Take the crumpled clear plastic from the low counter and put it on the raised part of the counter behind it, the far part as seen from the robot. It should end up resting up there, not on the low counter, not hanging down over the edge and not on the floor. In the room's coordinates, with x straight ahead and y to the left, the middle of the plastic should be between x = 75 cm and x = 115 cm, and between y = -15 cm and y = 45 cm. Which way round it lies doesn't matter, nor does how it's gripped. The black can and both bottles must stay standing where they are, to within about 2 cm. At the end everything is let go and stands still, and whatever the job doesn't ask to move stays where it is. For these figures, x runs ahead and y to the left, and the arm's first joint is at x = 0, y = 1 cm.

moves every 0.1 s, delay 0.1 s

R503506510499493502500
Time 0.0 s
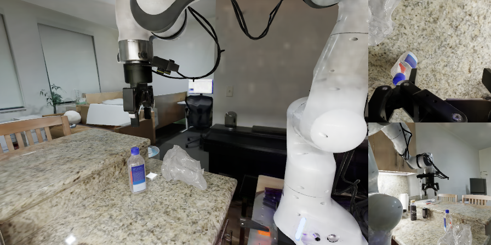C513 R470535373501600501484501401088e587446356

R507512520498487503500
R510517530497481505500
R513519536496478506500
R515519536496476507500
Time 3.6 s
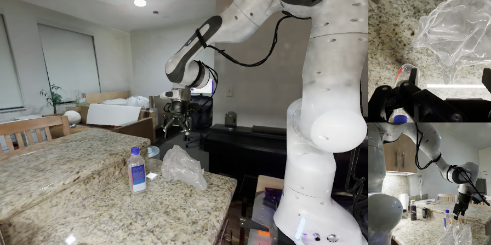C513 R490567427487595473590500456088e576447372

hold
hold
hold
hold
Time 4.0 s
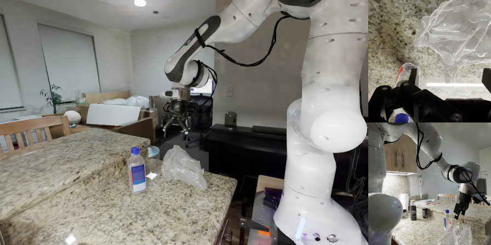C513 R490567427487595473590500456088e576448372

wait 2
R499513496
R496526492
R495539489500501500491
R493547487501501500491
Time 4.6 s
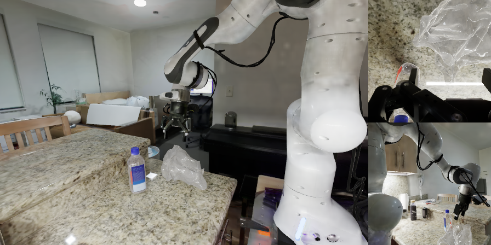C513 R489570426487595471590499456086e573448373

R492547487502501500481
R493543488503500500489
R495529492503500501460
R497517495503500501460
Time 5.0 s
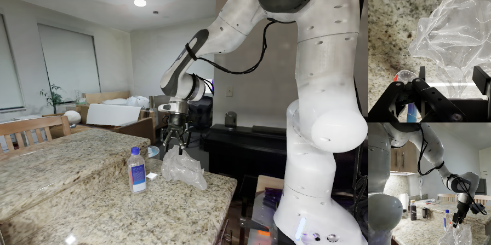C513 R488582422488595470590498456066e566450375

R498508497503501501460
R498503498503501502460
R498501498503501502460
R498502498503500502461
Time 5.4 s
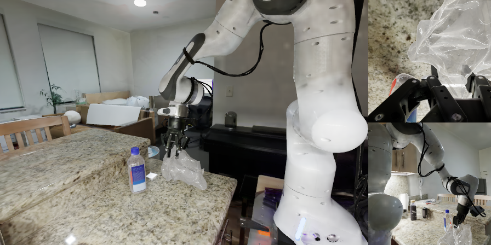C513 R487584423487595470589498455029e564451375

R499502496503500501470
R501501496502500501479
R502500496501500500485
R503500497500500500485
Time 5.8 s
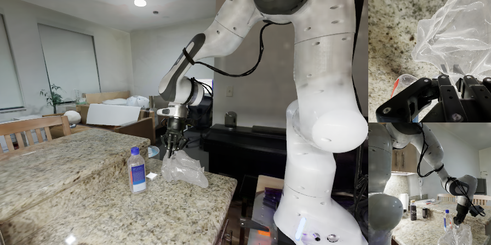C513 R487584422486595473590500456015e564451375

R503500498500500500485
R502500498
hold
hold
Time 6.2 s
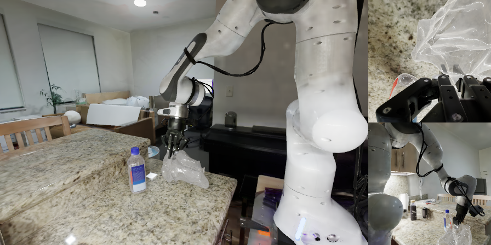C513 R487584422486595473590501456015e565450374

hold
R500486501
R499472501
R496451503
R493434504
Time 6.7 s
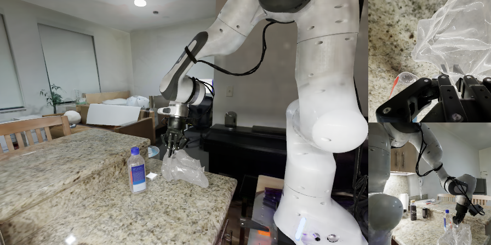C513 R487581422485595473590501456015e568449373

R487425508499504499490
R483424512499508498490
R480430515499514497490
R478436518499519497490
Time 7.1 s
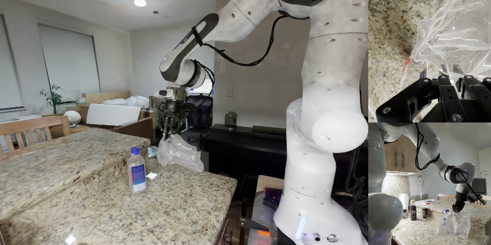C513 R481560423482595474587503450015e576447371

R474438520499520496490
R472437522499520496490
R470435524499520495490
R468434525500520495490
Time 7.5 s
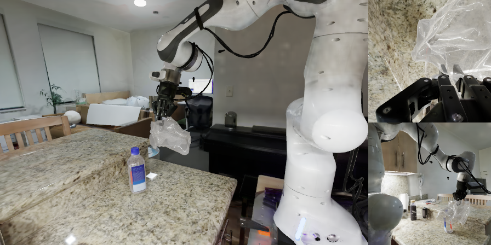C513 R472543427476594477575503434015e578447370

R478453521500514495490
R488474517500508495490
R496492514500504494490
R500501513500502494490
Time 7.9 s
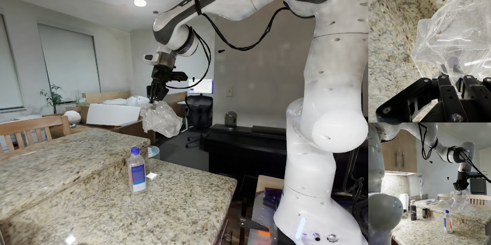C513 R466530429472594479567503426015e578447370

R501502512500502494490
R501500511500501495490
R499498510501501496490
R498496507
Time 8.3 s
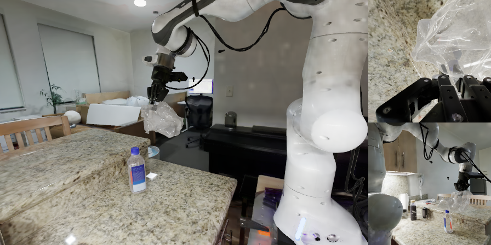C513 R467532431476595479566500425015e576447371

R498496503
R499497501
hold
hold
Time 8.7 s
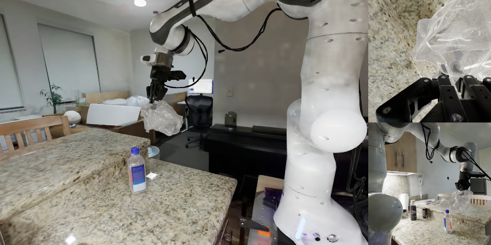C513 R466531432477595480566500425015e574448371

hold
hold
R501500498
R501500498
R501500498
R501500498
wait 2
R487500504500505500490
R473500510500511500490
R460500516500516500490
R448501522500518501490
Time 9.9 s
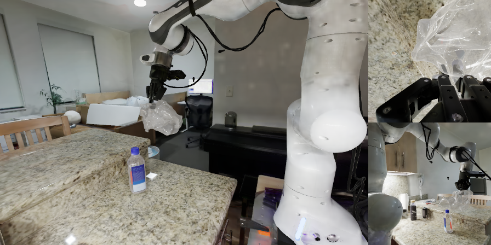C513 R464530433477595481560499420015e571448372

R444503525500519501490
R440504526500519502490
R439503526500520502490
R439502525500519502490
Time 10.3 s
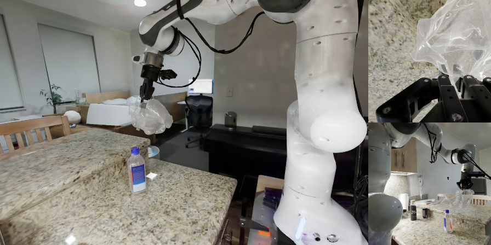C513 R452531439475596486545499411015e563451375

R439501524500519502490
R438501525500520503490
R438501524500519503490
R438501524500520503490
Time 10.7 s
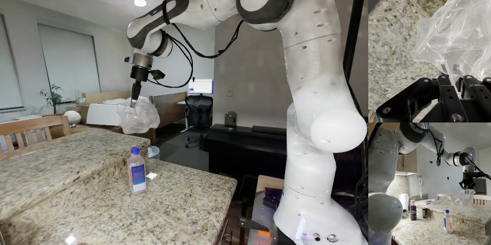C513 R438531445473596492527499404015e552456378

R437501524500521502490
R443501522500519502490
R448503520500521502490
R454504518500523502490
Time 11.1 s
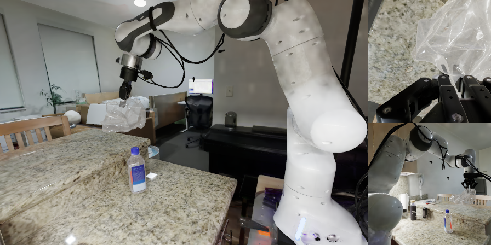C513 R425531450471596497507499400015e543463381

R455507517501521502490
R455509519501519501490
R454517520502512501490
R453525522502507501490
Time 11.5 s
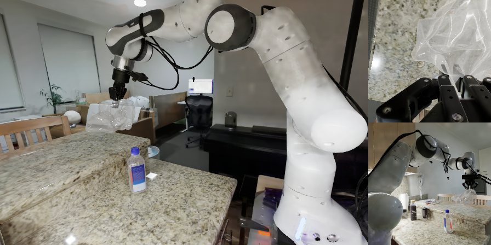C513 R416533453470595502488498401015e535470384

R459534519502503500490
R465537516
R472532511
R478526507
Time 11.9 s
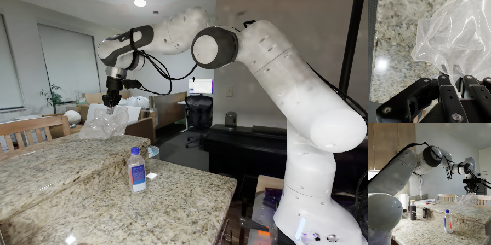C513 R408543458472596505485501401015e527479387

R482521504
R484517503499500503490
R485514502499500504490
R485512502500500504490
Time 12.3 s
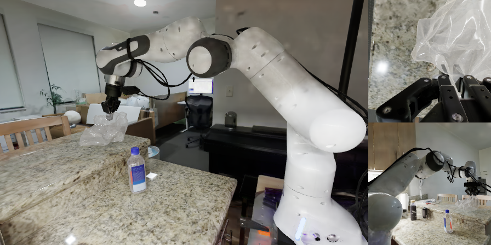C513 R407549459473596505485501401015e525484389

R486509502500500504490
R487509501500500504490
R487509501500500504490
R488511500499500504490
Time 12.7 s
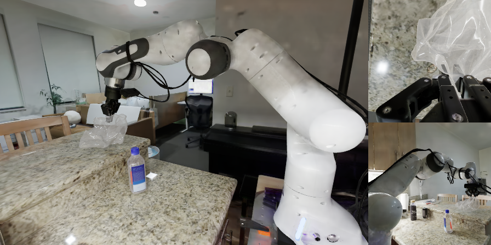C513 R406551459473596505485501401015e524485389

R489512500499500503490
R489510500499500503490
R489507501500500504490
R489504501500500504490
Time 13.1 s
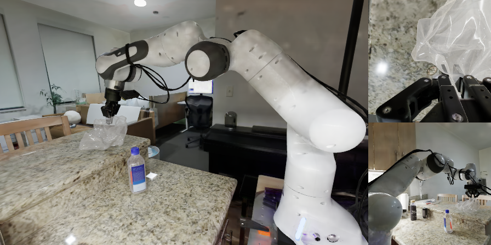C513 R406554459473596505485501401015e524486389

R490503500500500504490
R490503500499500503490
R491503499499500503490
R492503500
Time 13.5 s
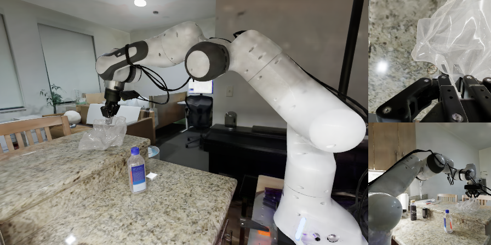C513 R405554459472596505484500401015e523486389

R493502501
R496501501
R497499501
R498499501
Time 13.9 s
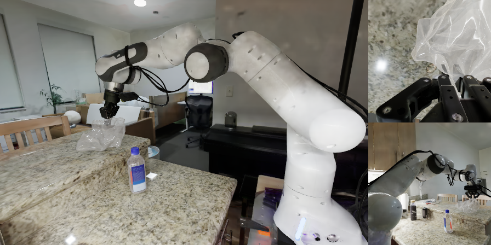C513 R403555459470595504484500401015e523487389

hold
hold
hold
hold
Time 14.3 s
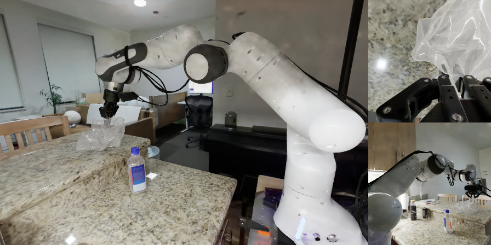C513 R403554460470595505484500401014e523487390

hold
hold
R502499499500500500540
R502499499500500500540
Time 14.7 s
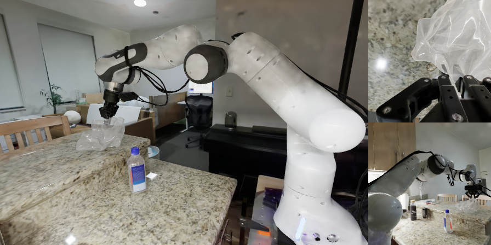C513 R403554460470595505485500401015e523488390

R502498499500500500540
R502498499500500500540
R506485498500500500540
R511472498500500500540
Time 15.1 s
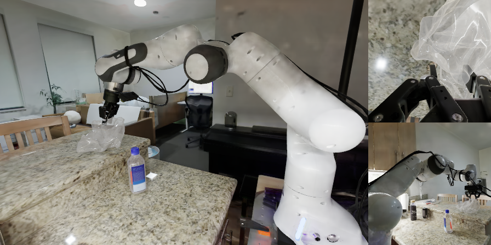C513 R403554460470595505485500401050e523487390

R521455494500500500538
R532442491499500499530
R546439485499500498521
R558441482499500497512
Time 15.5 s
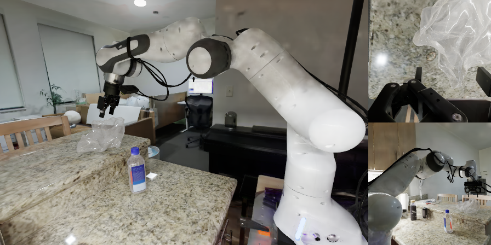C513 R405540459466594504485499401084e527481388

R552462484500500496500
R541483485500500495500
R530500488500500495500
R522509492501500495500
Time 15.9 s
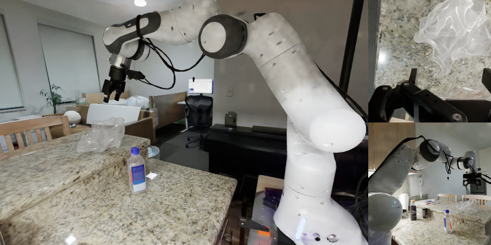C513 R413528456466594503486498401088e534472385

R518509495502501495500
R517506497502501496500
R514503497501501497500
R511503498
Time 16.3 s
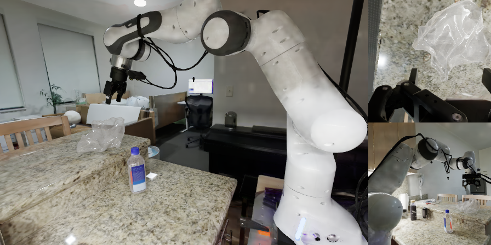C513 R415529455469595504486500401088e535470384

R508505500
R504506501
R500505501
R497503501
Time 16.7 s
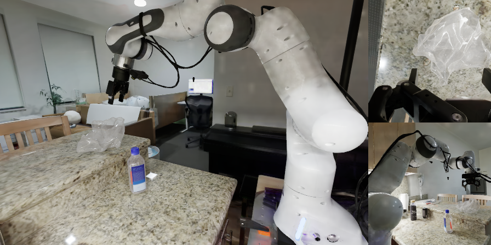C513 R418530455470595504486499401088e536468383

R496501501
R496499501
R497499501
R497500502
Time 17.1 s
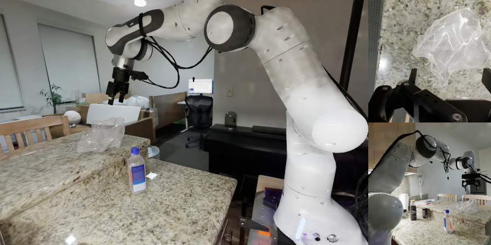C513 R418530454470595504485499401088e536468383

R498500502
R498500502
R498500501
R498500501
R498500501
R498500501
R498500501
R498500501
R498500501
R498501501
hold
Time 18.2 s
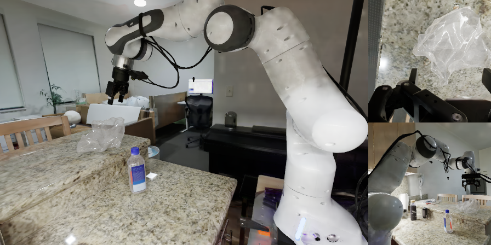C513 R417530455470595504485500401088e536468383

hold
hold
hold
hold
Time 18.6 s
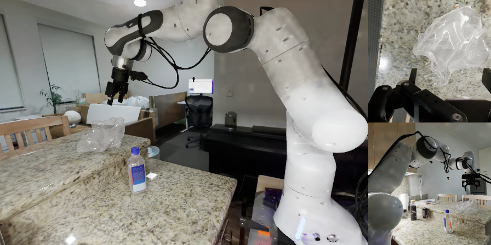C513 R417530455470595504485500401088e536469383

hold
hold
hold
hold
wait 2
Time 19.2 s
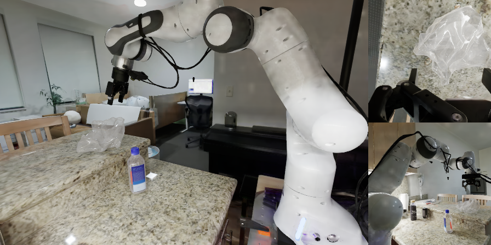C513 R417530455470595505485500401088e536469383

hold
hold
hold
hold
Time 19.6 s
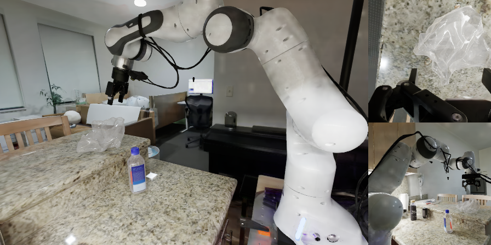C513 R417530455470595504485500401088e536469383

hold
hold
hold
hold
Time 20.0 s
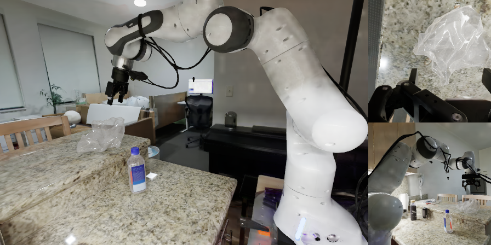C513 R417530455470595504485500401088e536469383

done
